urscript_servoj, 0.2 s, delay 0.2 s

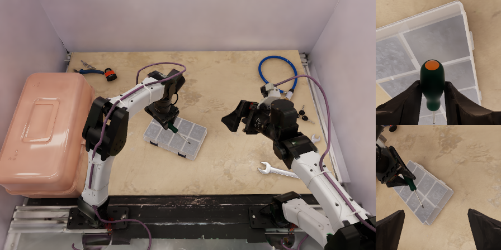R joints 17 53 39 -12 -15 26, 281 -156 204, 75 50 -44, 26 -82 -50, 85. L joints -32 123 99 -65 -10 -80, 348 81 54, 11 14 -98, 74 -67 -1, 28. Camera -164 8 965, 48 -1 -87, -1 -100 0
servoj([0.2945, 0.9290, 0.6806, -0.2087, -0.2704, 0.4577]) # right
rq_move(0) # right
servoj([-0.5640, 2.1490, 1.7316, -1.1267, -0.1802, -1.3964]) # left
rq_move(172) # left

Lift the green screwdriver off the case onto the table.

servoj([-0.5159, 2.1018, 1.7580, -1.1866, -0.1656, -1.2673]) # left
rq_move(255) # left
